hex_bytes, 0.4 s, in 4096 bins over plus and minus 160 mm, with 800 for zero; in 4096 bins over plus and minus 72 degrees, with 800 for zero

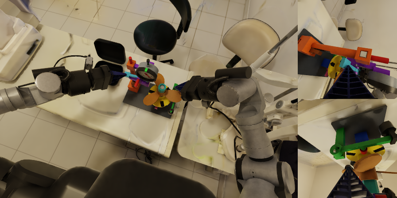R 127 641 280, -46 82 34, -59 0 -81, 0. L -106 579 317, 79 42 46, 36 -91 21, 0. Camera 786, 0 94 33, 100 0 0

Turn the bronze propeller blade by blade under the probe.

8AA99178D800800800FFF800800800800800800FFF
